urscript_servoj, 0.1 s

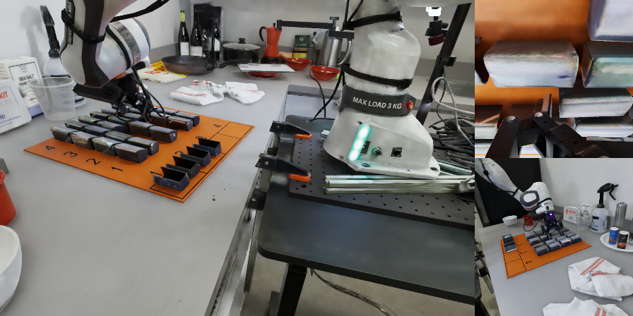R joints 53 66 -53 -108 44 144 75, 615 -57 27, 2 -38 -93, 100 -5 5, 81. Camera 94 594 350, 25 -83 -50, -95 -32 5
servoj([0.9197, 1.1580, -0.9165, -1.8777, 0.7722, 2.5207, 1.3107])
rq_move(22)

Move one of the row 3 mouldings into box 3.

servoj([0.9109, 1.1553, -0.9293, -1.8493, 0.7367, 2.4461, 1.3228])
rq_move(105)
